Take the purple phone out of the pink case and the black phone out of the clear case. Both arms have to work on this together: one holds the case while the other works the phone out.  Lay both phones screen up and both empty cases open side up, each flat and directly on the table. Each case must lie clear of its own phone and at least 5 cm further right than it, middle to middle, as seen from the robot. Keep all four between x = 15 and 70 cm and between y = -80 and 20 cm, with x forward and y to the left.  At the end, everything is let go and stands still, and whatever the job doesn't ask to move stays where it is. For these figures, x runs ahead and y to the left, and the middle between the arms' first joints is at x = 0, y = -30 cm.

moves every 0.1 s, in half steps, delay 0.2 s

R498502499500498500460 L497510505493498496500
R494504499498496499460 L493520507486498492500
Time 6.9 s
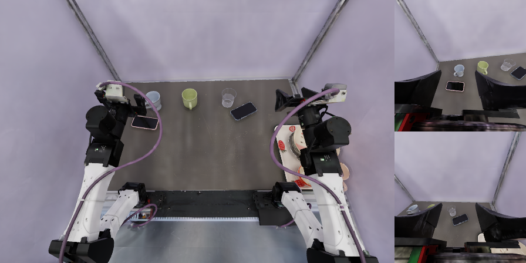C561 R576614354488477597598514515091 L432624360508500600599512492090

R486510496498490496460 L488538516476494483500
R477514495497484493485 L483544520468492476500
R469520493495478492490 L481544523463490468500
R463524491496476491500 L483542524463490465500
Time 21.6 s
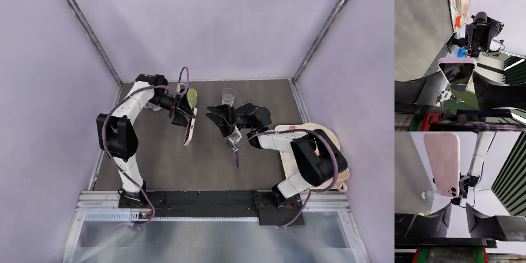C561 R504645349401488495512401500039 L490653345591533474533406495075

hold
hold
R491498499
R483496501
R474494505498500499500
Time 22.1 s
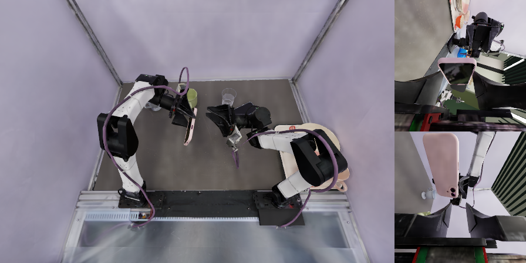C561 R504645349401488495512401500039 L490654345591533474533406495075

R471496505
R473500509
R478502510494504499500
R482504510494504499500
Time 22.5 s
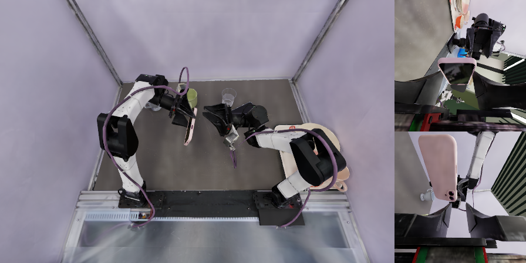C561 R500643349401488493512401500039 L490654345591533474533406495075

R485502509
R484500507
R484500507
R488500504
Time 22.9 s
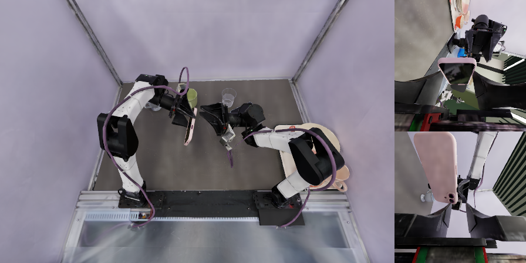C561 R497643350401488494512401502038 L490654345591533474533406495075

R492500505
R498500503
hold
hold
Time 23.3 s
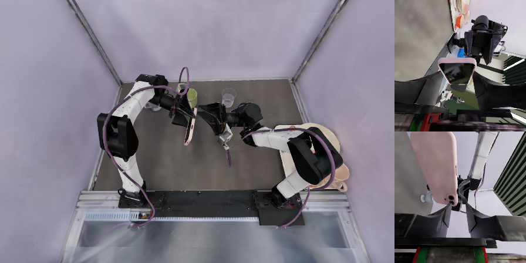C561 R495643350401488495512401502038 L490654345591533474533406495075

hold
R496498502
R492496502
R486496503
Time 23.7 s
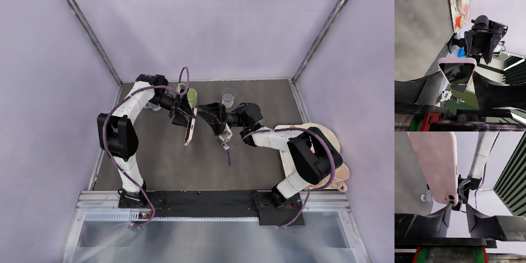C561 R495643350401488495512401503038 L490654345591533474533406495075

R483498504
R485500505
R488500504
R486498503
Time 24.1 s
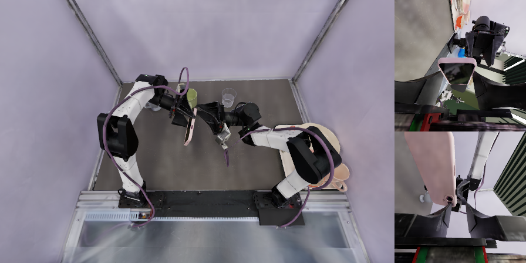C561 R494643351401488495512401502038 L490654346591534475534406495075

R489498503 L504498498
R490496501 L504498498
R493496500 L504498498
R494496499 L504498498
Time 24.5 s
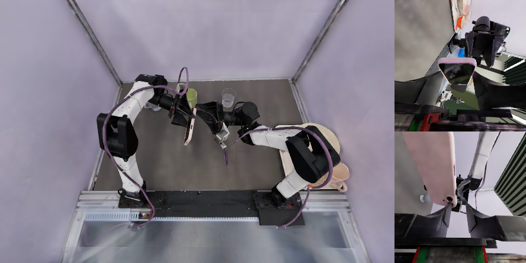C561 R493643352401489496511401503038 L489654346591534475534406495075

R494496499 L504498498
R494496499 L504498498
R495496497 L504498498
R497498498 L504498498
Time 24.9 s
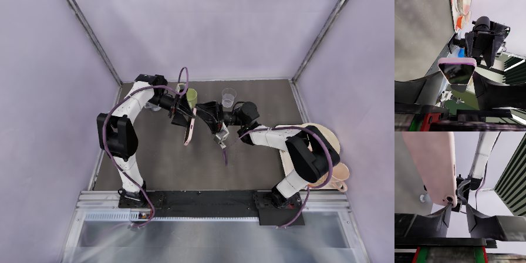C561 R492643352401489496511401503038 L490654346591534475534406495075

hold
R504502500 L496498502
R504502500 L496498502
R504502500 L496498502
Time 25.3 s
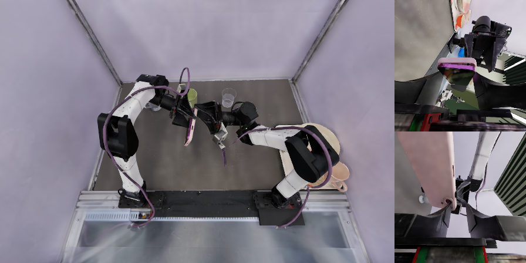C561 R491642351401488495512401502038 L490654345590534474534406494075

L496498502
R504502500 L496498502
L498498503
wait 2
R514502497
R524504491
R549508481
R571508473
R587502462
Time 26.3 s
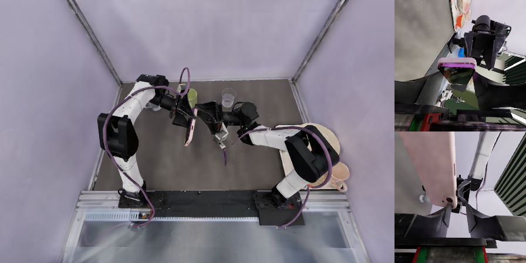C561 R493644352401489496511401503038 L490654345590534474534406494075

R590494457501494503500
R571494457501492503500
R550502458488492504500 L498502503501494506490
R530510460476496504500 L495506504500490512490
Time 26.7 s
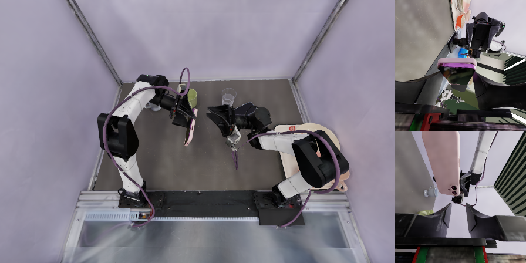C561 R506646350401489499511401503038 L490654345590534474534406494075

R513520461462498505500 L489514510501480524490
R504522467453504504500 L483518513504474535490
R498522477447508505500 L478520517509468546490
R492528483443512505500 L475524525511464551490
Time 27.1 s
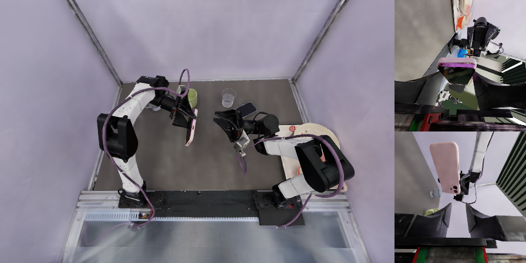C561 R512649345401488500512402513038 L490656345590536476537407499075

R491536488437514503500 L473534528509462555490
R492544490435516502500 L473544533506460555490
R494546491433518501540 L472556534503460556490
R494548491433518501540 L472564534501460555490
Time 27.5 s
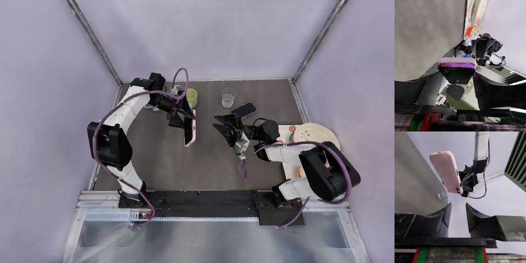C561 R511651342401486506515407533038 L488657346584553488554416504075

R494550491433520498540 L473570533500460557490
R494552491433520498514 L474570531500460557490
R495554490434520497510 L470568533501460555490
R496558491434522497500 L469566535503460556490
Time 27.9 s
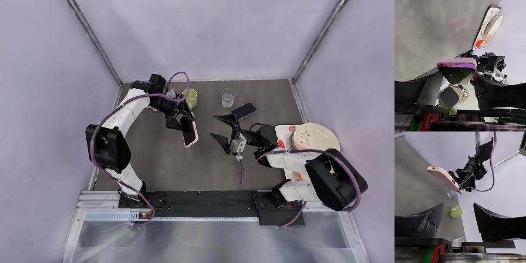C561 R509656340402488516519419555085 L484666348571570497570430518075

R496562488435522495500 L468570537501460555490
R497562486435524495500 L467574538500460554490
R497562486438526494500 L465584537495460553490
R500564486438528494500 L464594539490460555490
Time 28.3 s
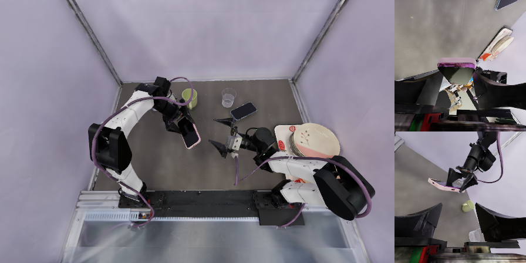C561 R508661338404495527523435573090 L482674350555584502579448532075

R500566486440528494500 L462606538485460554490
R501566484440530494500 L464608536485460554490
R500564486443532493500 L462606535487460551490
R498558485448532493500 L462604535488462549490
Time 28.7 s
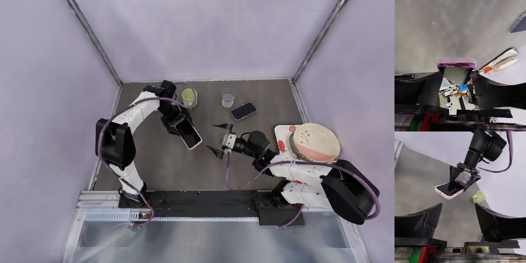C561 R506668336407506537530455584090 L479685352537593500581468549075

R501542491460526496500 L468584532496470540490
R493544500464530497500 L469584530498474537490
R484552507463532498500 L472584530502478532490
R470568507462536497500 L475582525502484527490
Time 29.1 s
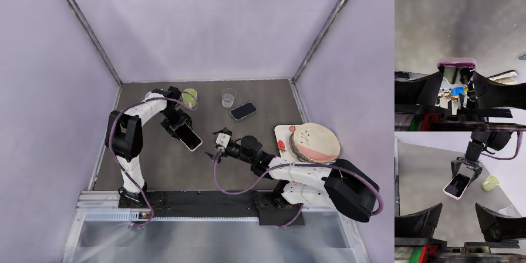C561 R506678333413521545539473588090 L476698354522597494576487564075

R465570511462538497500 L476580516501488524490
R472542515473534502500 L477560514503494521490
R472524518482532506500 L479544515507496519490
R475516518488530509500 L481538516510498518490
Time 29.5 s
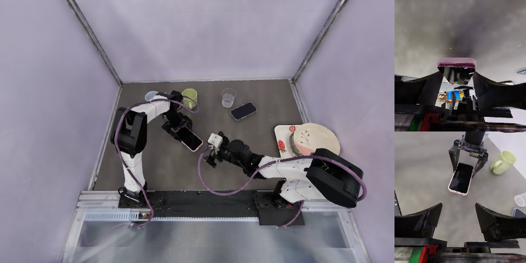C561 R503692332423537551550486585090 L476707355517598493571493570075

R471518513489526507500 L480540513508500517490
R471514513490522508500 L478542510506500518490
R471500513494518510500 L479538508506500518490
R473492514497516512500 L479536508506500518490
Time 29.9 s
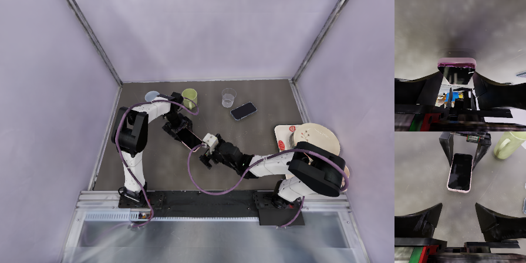C561 R502699333430544557560491580090 L476709356517598494570492571075

R473490509498514511500 L479532508506500518490
R474492508499512509500 L479532508506500518490
R472492506499510509500 L479532508506500518490
R474492508499510509500 L477532507506500518490
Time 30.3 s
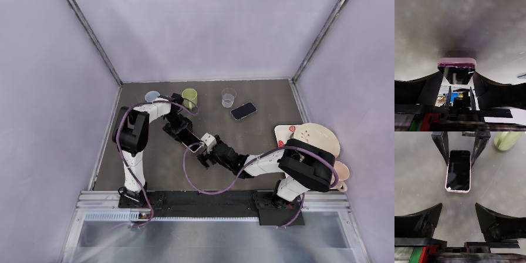C561 R500703334436547560566494575090 L476711356517598494570492571075

R475492506499510509500 L477532507506500518490
R478486505501506510500 L477530507506500518490
R479482503503504511500 L477528507506500518490
R481480505504502509500 L477526507506500518490
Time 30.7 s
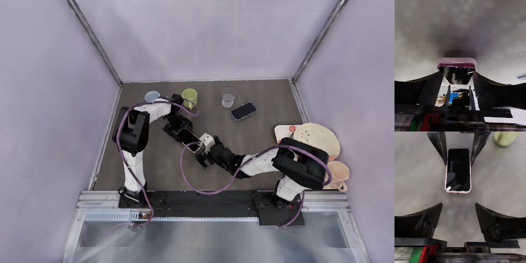C561 R499706335438549562569495572090 L476712356517598494570492571075

R481480505504502509500 L477524507506500518490
R482480503504502509500 L480522506504500517490
R482480503504502509500 L483516504503500514490
R482480503502502508500 L488508504504500509490
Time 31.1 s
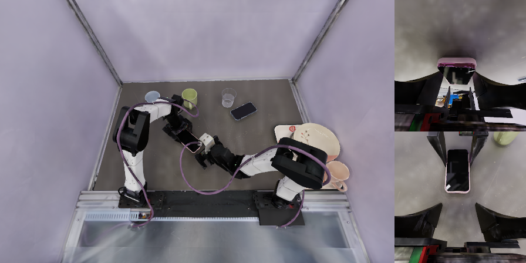C561 R499706335439548563570495572090 L475714357515599495570493571075

R486484503503500507500 L493504503503502507490
R493492503 L493504503503502507490
L492504502503502507490
R501504498 L493504503503502507490
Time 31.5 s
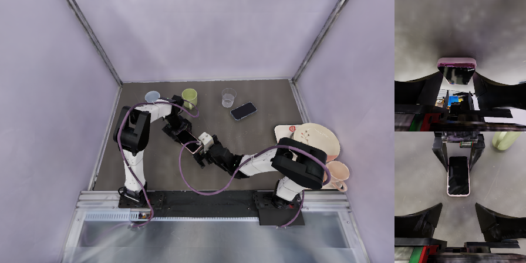C561 R497703336437545564570497571090 L474715357513599495570494571075

R504506498 L493504503503502507490
R504506498 L493504503503502507490
R504504498 L493504503503502507490
R504504498 L493504503503502507490
R504504498 L493504503503504507490
R504504498 L493504503503504507490
R504504498 L493504503503504507490
R504504498 L493504503503502507490
R504504498 L493504503503502507490
R504504498 L493504503503504507490
R504504498 L493504503503504507490
R504504498 L493504503503504507490
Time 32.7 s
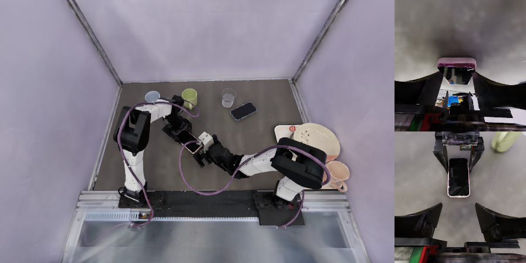C561 R496703336437544564570497571090 L474715357513599495570494571075

R502504497 L493504503501502506490
L493504503502502504490
L493504503502502504490
L493504503501502506490
L496502500501502506490
L498500499501502506490
L500498500502504504514
L500496500502504504514
